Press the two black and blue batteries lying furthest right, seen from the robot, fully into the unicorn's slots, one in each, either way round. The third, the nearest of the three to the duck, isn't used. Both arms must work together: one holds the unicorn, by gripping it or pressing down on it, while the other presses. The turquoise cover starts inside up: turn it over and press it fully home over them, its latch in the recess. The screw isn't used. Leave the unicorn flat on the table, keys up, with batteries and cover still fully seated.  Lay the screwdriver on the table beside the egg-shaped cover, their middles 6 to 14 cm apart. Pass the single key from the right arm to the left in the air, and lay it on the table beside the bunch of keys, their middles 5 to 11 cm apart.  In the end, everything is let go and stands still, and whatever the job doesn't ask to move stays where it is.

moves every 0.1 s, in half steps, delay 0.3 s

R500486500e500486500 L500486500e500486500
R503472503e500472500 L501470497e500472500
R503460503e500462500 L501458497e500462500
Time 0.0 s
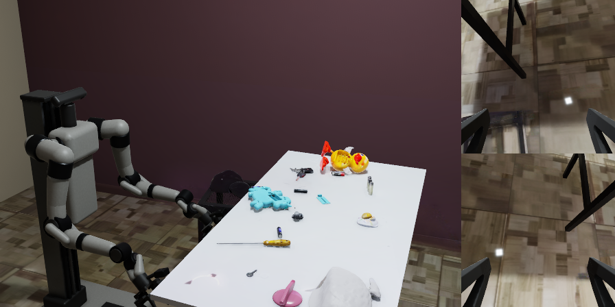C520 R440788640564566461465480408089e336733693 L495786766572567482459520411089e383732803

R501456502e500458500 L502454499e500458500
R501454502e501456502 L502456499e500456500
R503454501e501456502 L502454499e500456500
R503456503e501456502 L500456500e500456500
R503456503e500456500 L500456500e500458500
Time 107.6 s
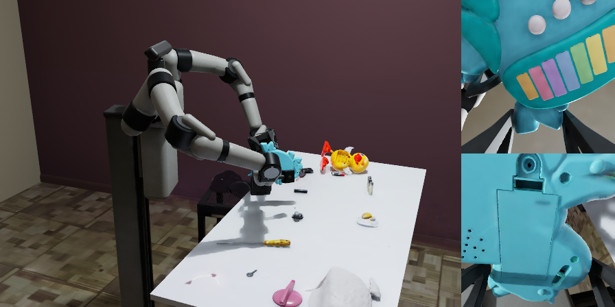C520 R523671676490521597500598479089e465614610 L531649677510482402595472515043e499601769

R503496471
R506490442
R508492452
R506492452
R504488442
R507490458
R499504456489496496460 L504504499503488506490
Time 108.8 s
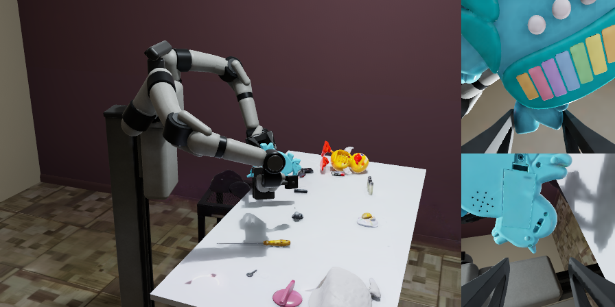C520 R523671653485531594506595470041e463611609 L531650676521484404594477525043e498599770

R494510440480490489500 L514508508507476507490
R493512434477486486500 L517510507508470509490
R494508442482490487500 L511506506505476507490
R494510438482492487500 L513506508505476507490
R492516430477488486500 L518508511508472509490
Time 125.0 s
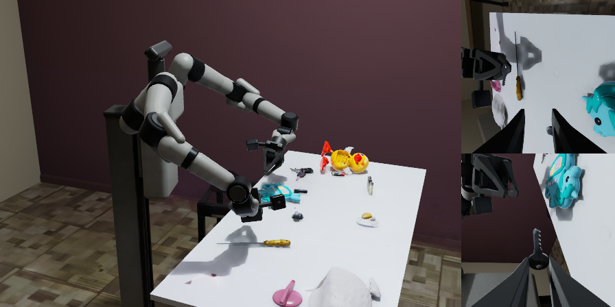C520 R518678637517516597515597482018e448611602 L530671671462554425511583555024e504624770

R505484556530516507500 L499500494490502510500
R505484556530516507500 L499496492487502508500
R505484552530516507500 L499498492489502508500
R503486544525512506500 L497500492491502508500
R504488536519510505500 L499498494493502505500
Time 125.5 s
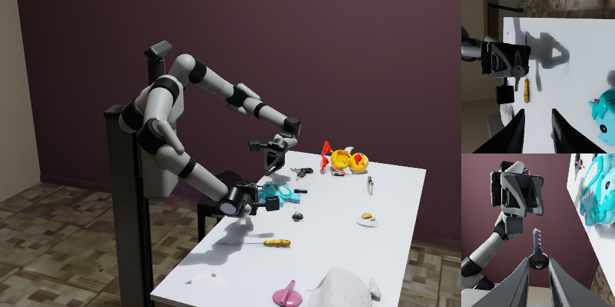C520 R519674654533486593505599513018e446616602 L530671671458544421506588546024e504628768

R505490519508506501500 L497496494494502503500
R503490518508504501500 L499496494494500503500
R505490515510506500500 L499496494495500505500
R501492520510504500500 L497498494495502505500
R503494518508504501500 L497498494494502503500
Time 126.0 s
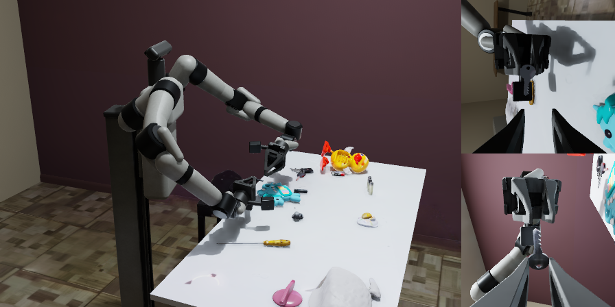C520 R520673662542474587503596527018e445619602 L530671671456540419503590543024e504631766

R505490515508504501500
R504490513508504501500 L500502500496500503500
R502492514506504501500
R502492512504502501500
R503492506e493510497
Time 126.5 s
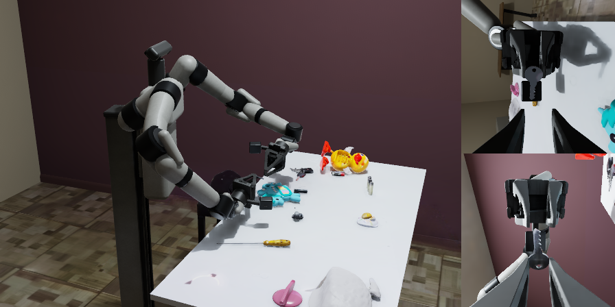C520 R520672666546468583502594534018e445621602 L529671670455537419502592540024e504632766

R504494501e493508497
R500496500
R498498498
R500496498
R499496496
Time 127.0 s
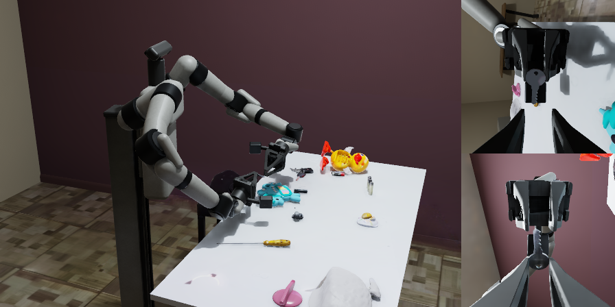C520 R521671668547466581502593537018e444623602 L530671670454536418501592539024e504633765

R500496498
hold
R502496502
hold
hold
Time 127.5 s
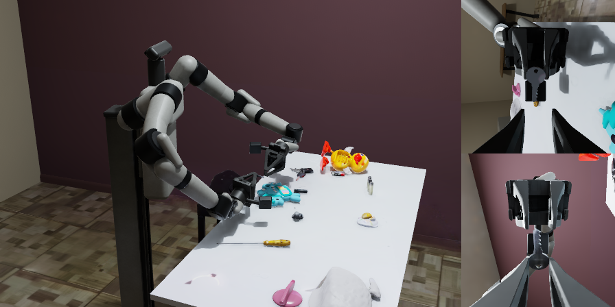C520 R520671668547467581502593537018e444623602 L530671670454535418501592539024e504633765

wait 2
L494500487498500498500
L488500478
L485500474495502497500
L488500480
L491504483
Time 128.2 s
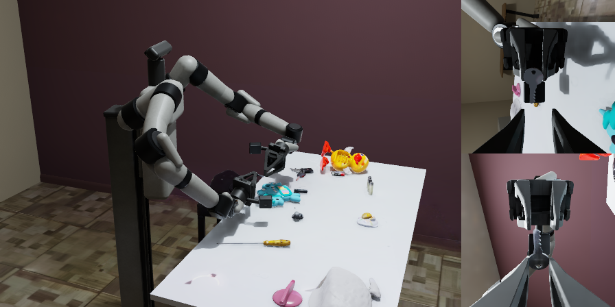C520 R521671668547467582502593537018e444622602 L529671669455535418501592539024e504633765

L493506485
L491506485
L491508485
L491508485
L492508489
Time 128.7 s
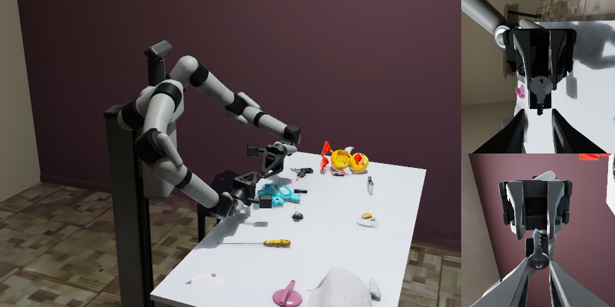C520 R521671668547467582502593537018e444622602 L527671665454534418503593537024e504635764

L495506495
L496506499502498500480
L498506498502500500480
L496504499500500500492
hold
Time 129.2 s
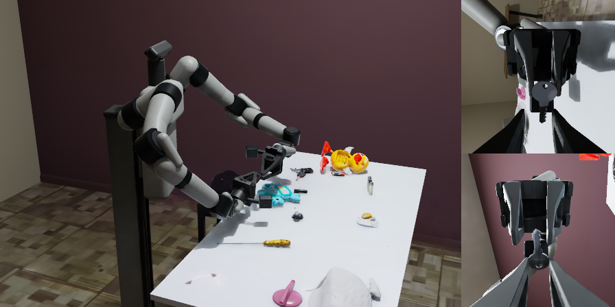C520 R521671668547467582502593537018e444622602 L526671663455534417503593536018e504636763

hold
hold
L498500500500500500506
hold
hold
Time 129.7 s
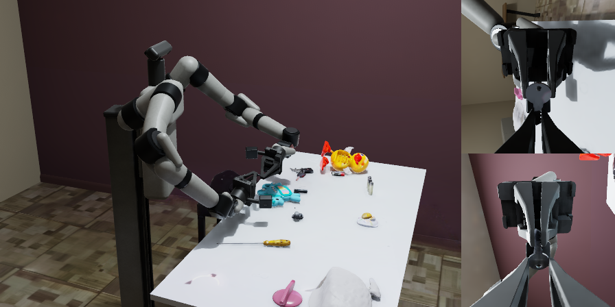C520 R520671668547467582502593537018e444622602 L526672663455535418503593537005e504636763

hold
R500502498500500500517
R500502498500500500517
R500502500500500500511
L504504501
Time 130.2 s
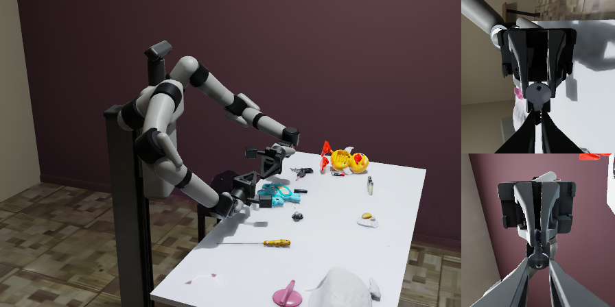C520 R520671668547467582502593537020e444622602 L526672663455535418503593537005e504636764

L504504501
L504504501
L502504500
R486512476 L502504502
R471522450
R473524450
R493514459485498505513 L511508527511500494500
R508504462470494505513 L521518553520502488500
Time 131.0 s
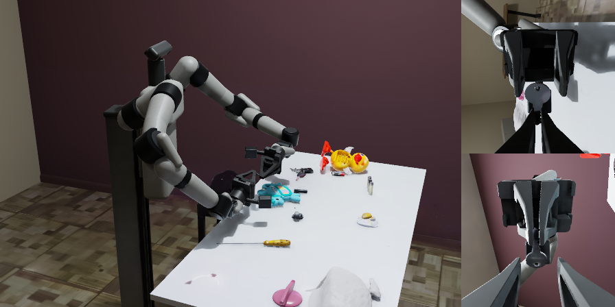C520 R519671666546466582502593537033e444622602 L525672663455534418503593537005e504636764

R517500457462492504507 L530518570526500483500
R518500450461494507500 L530520570528500483500
R513504455461492509500 L526522571528502483500
R513502455463492506500 L524518569528502483500
R515502455461492507500 L527520573528500483500
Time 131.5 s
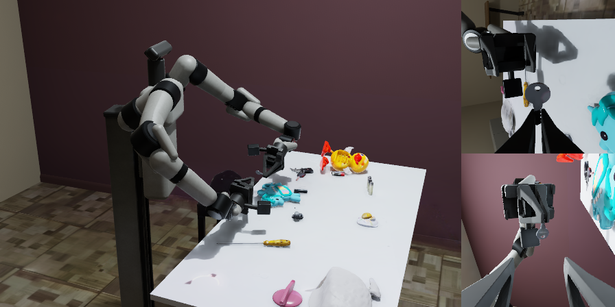C520 R518675655544485588496598518045e442616601 L529675672458548423510587549005e504630767

R513504455461492509500 L527520573528500483500
R515502455463492506500 L524518569528502483500
R515502455463492506500 L524518569528504485500
R513502459463492506500 L526518571528502485500
R514502461463492506500 L529520572528500483500
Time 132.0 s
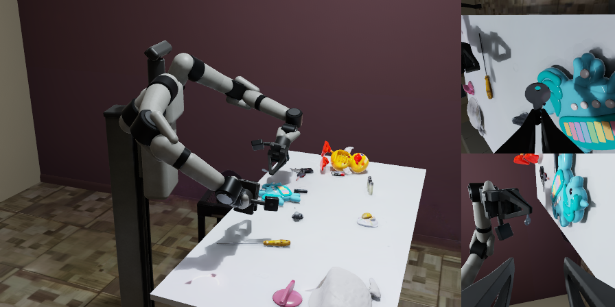C520 R520676644537520591488598484045e443608601 L536679688465569437521571567005e503621773

R515502459463492506500 L527520575528500483500
R515502457463492508500 L525518573528502485500
R515500459463492508500 L524516569528502485500
R515500459463490506500 L524516569526502483500
R516502461463490506500e519502505 L527518573528500483500
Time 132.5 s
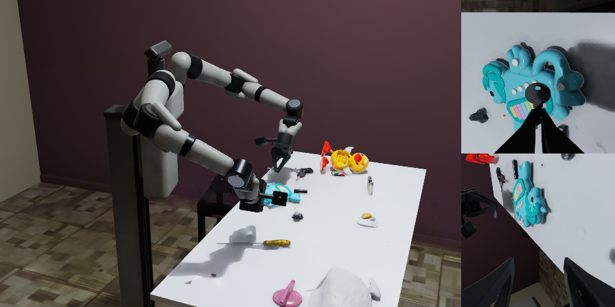C520 R523677633529551581483586451045e445604602 L542684705475586456530550581005e502614776

R515504459463492508500e521504505 L527518573528500485500e493476505
R511512460465492508500 L528516568526502483500
R507522460463492510500 L532512568526500483500
R511522460463492508500 L527514564524500484500
R516520461463490508500 L527516560524500484500
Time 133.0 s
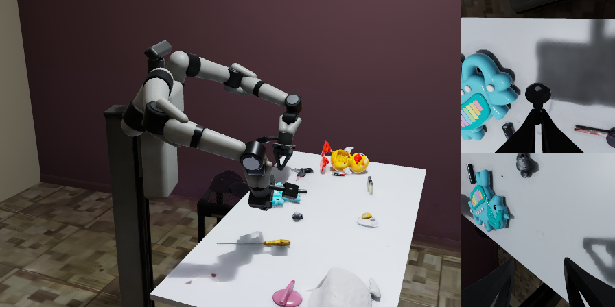C520 R527678621519577560483563424045e450602604 L548689723486597479537525590005e500610778

R511524460463490508500 L519522552518500489500
R514526461465490508500 L513524538515500491500
R512524463467492508500 L508524521507500495500
R509520470473494507500 L500526512
R508514478477494506500 L497522507e501504496
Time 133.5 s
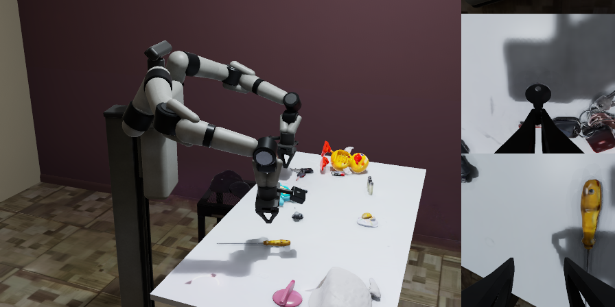C520 R530684609508595529486530406045e458604607 L555692737499600498539503592005e499608780

R504508485487496504500e517490515 L500512500e501496494
R502508489489498504500e515488516 L502508502
R510502488488498500500 L507504495
R514502487487496498500 L505506493
R510506488490496500500 L503510495
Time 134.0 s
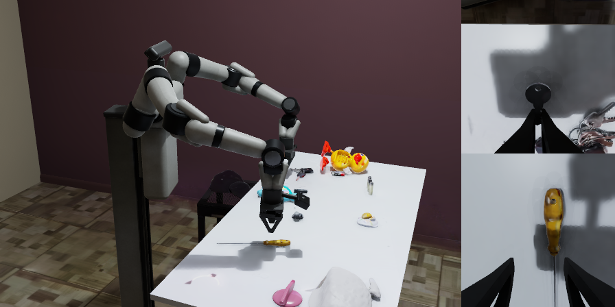C520 R530689603501599513488513402045e463604610 L554697740499600500538500592005e499609780

R505510483488498502500 L503510495
R506510485488498502500e517492517 L501512496
R503508491490498502500e515488518 L501510496
R508498501 L501506494
R515492504 L501502494
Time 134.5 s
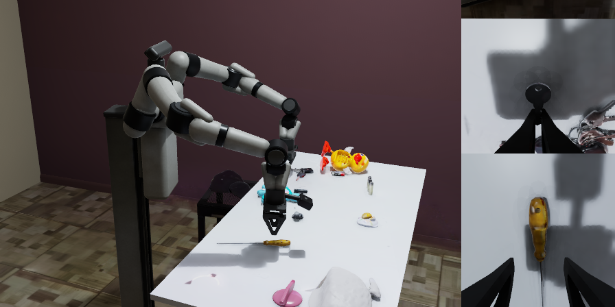C520 R532690600500600503490503400045e465604612 L555699740500600500539500592005e499610779

R506498499 L501502496
L501502496
L501502494
L501502496
hold
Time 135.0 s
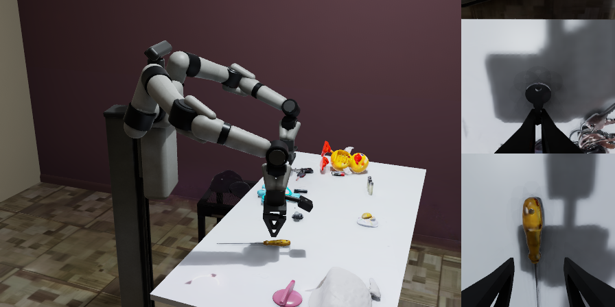C520 R532690599499600500491500400045e467603614 L555699740500600500539500592005e499610779

hold
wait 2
R505526505500494500500 L500502500502500500521
R510552510500486500500 L500502500502500500521
R505564517504490501500 L500500500500500500513
R498558514505496503500
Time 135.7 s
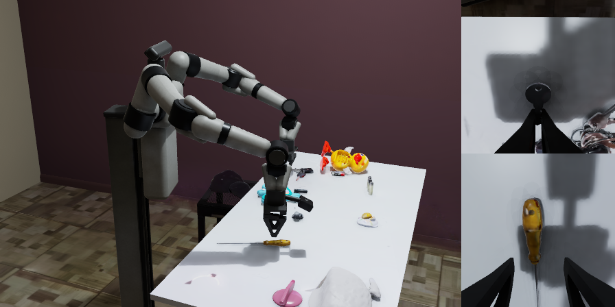C520 R533691598500600498493498400045e468604614 L555699739500600500539500592013e499610779

R497532505502500502463 L501482504
R498510502502500500463 L499464504
R501480504502500500477 L500440502
R500460502502500500491 L501430508
R502466500500500500491 L501444506
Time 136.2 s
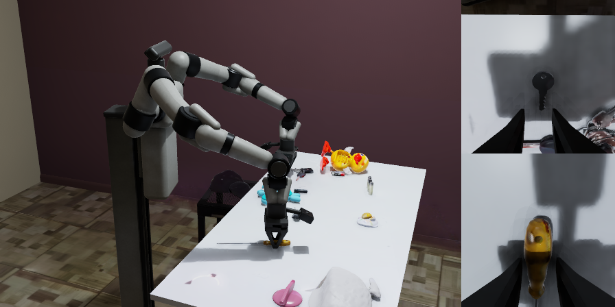C520 R533701600499600499497499400025e470608615 L555698738500600499538501592025e499609779

R499486496500500500491 L499464506
R494502501 L495480507
R492504501 L493486507
R492504501 L497484507
R494502501 L497482509
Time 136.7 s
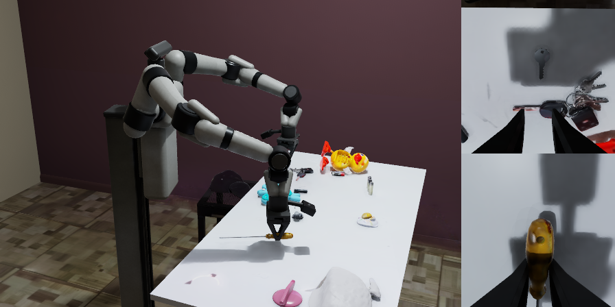C520 R535696600501600500497500400018e469606615 L555685738500600499538501592025e498601779

R494502501 L497484507e497480492
R498502502 L497486509e497478492
L503488504
L503492495
L499498496
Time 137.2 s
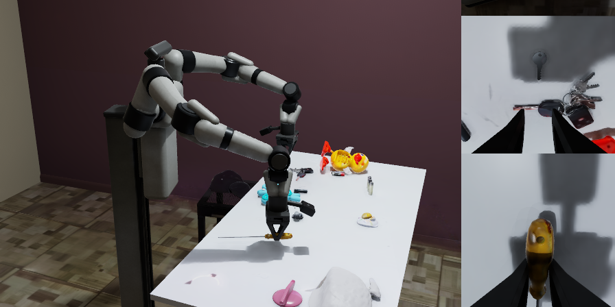C520 R534696600500600500497500400018e469606615 L555682740500600500539500592025e497599779

L499500496
L499498496
L499498496
hold
hold
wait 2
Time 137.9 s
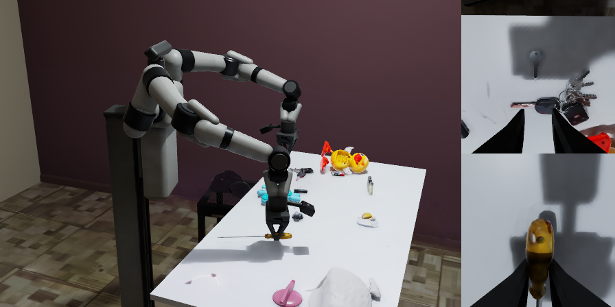C520 R534696600500600500497500400018e469605615 L555681740500600500538500592025e497597778

R512482512500490500490
R522462525500480500490
R542458542500468498490
R553468550499462496490
R552478552500462498490
R547482551500462500490
R553478550501462496490
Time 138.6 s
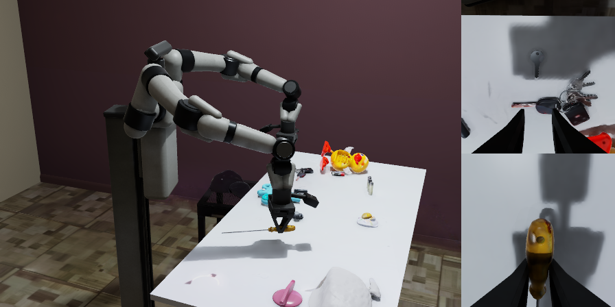C520 R538691604499600500513500401018e471603617 L555681740500600500538500592025e497597778

R555476547501460496490
R550480544500462498490
R551482546500462498490
R551482550501460496490
R551482548500462498490
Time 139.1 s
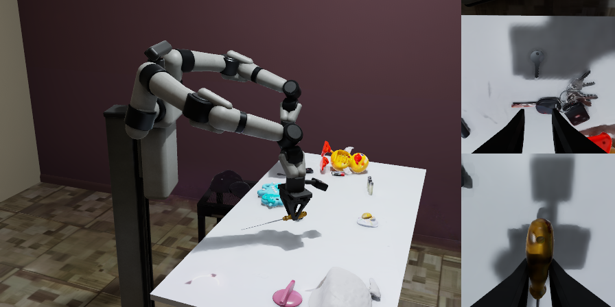C520 R550686617498600500548501412018e477600625 L555681740500600500538500592025e497597778

R548484544500462498490
R549486548500462498490
R547490549500462498490
R547494549500462498490
R545506549502460500490
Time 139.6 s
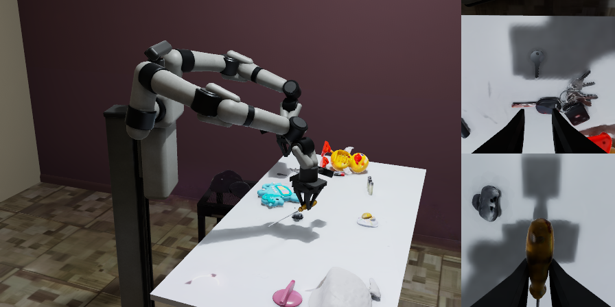C520 R562683628499600500575501433018e483598633 L555681740500600500538500592025e497597778

R545514549502460500490
R543528551502462500490
R544536553502462500490
R542540556502462502490
R538538554500462502490
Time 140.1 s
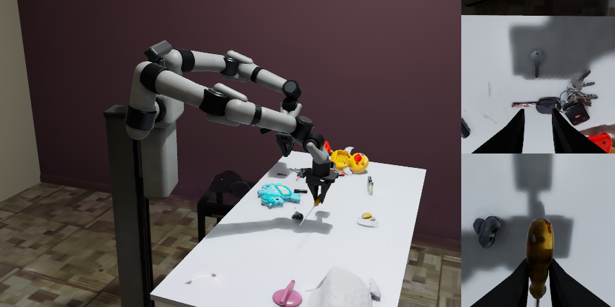C520 R573684638500600499593500462018e489602643 L555681740500600500538500592025e497597778

R521528541502476502490e519526539
R515528538502482502490e514528522
R521528527500480500490
R514530524500482502490
R504536524502488502490
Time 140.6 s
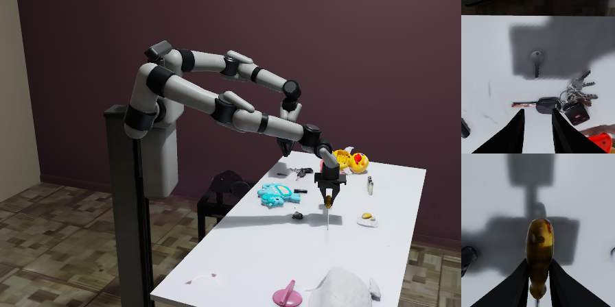C520 R581690647500600499599500486018e495609654 L555681740500600500538500592025e497597778

R503532516502492502490
R506522511502494500490
R502516512
R500514512
R504510510
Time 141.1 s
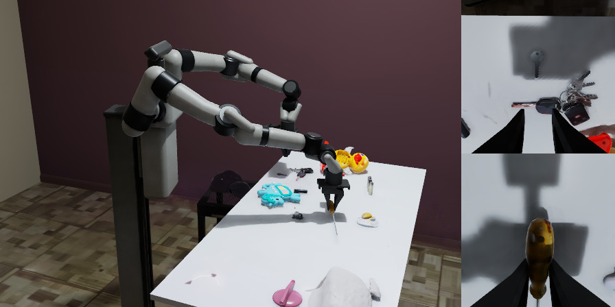C520 R584697650499600499600500495018e496618653 L555681740500600500538500592025e497597778

R503512508
R500516510
R501516508
R503508508
R501502508
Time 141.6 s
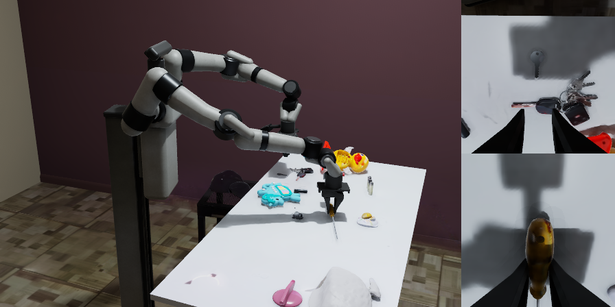C520 R584700650499600499600501496018e496622652 L555681740500600500538500592025e497597778

R501500508
R501500508
R501500508
R503500506
R503500506
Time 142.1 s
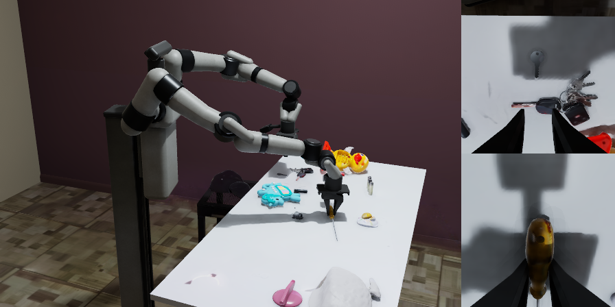C520 R584702651499600499600501496018e496624652 L555681740500600500538500592025e497597778

R501502504
hold
hold
hold
R502504500
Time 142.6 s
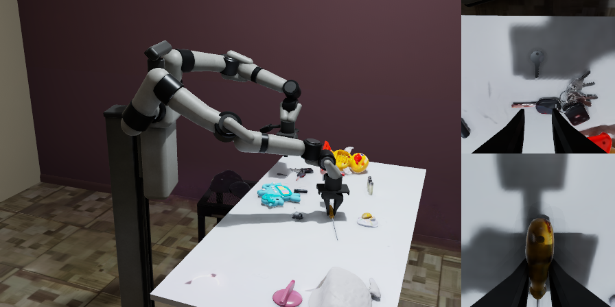C520 R584702651499600499600501497018e496624653 L555681740500600500538500592025e497597778

R500506500
R498506500500498502527
R498506500500500502527
R496508501500500502520
R496506501
R498504500
hold
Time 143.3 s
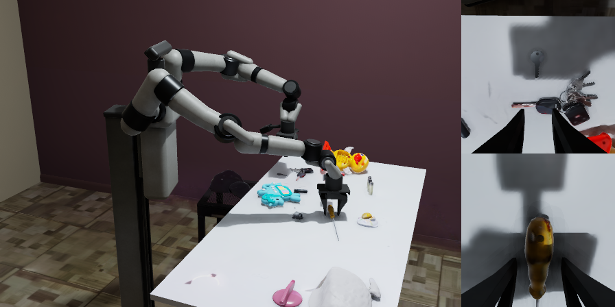C520 R585702652500600500600500498043e496625653 L555681740500600500538500592025e497597778

R498504498
R498504498
R498504498
R498484498
R500464500
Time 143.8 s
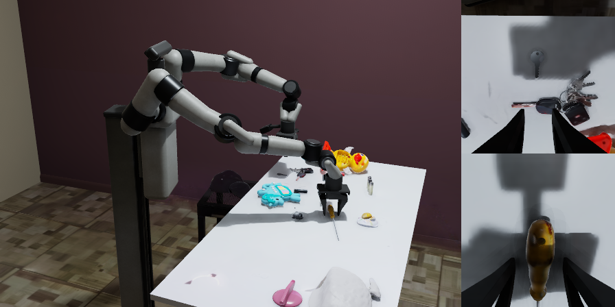C520 R585702652499600499600501498044e496624653 L555681740500600500538500592025e497597778

R507432493
R512410490499502494500e502412524
R514400485497504492500e502408536
R513400494497500494500
R515436504499498494500
R507474507
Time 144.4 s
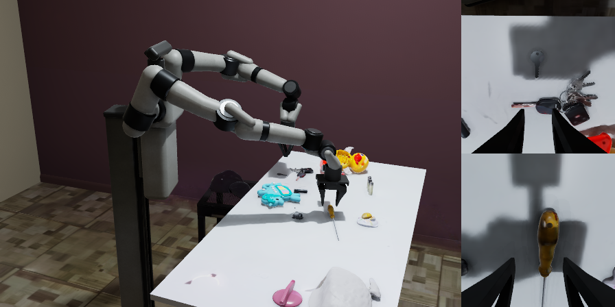C520 R583691652497600500600503497044e497614655 L555681740500600500538500592025e497597778

hold
hold
hold
hold
hold
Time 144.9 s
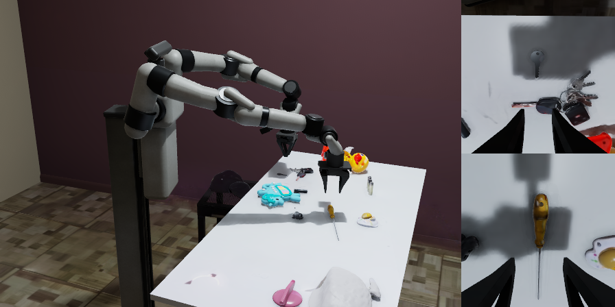C520 R584681651499600500600501497044e496605658 L555681740500600500538500592025e497597778

hold
hold
hold
hold
hold
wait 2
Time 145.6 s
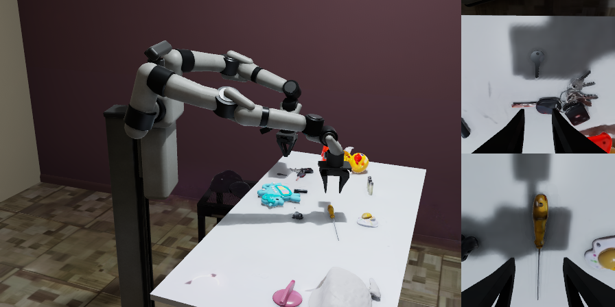C520 R584681652499600500600501497044e496605658 L555681740500600500538500592025e497597778

hold
hold
hold
hold
hold
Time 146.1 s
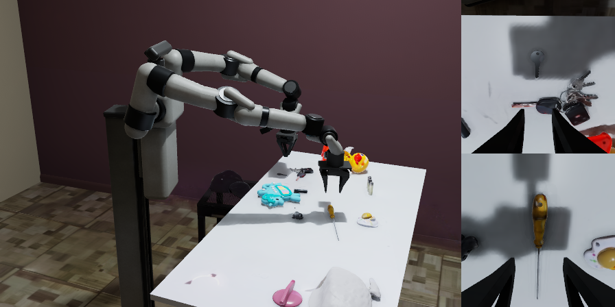C520 R585681652500600500600500497044e496605658 L555681740500600500538500592025e497597778

done
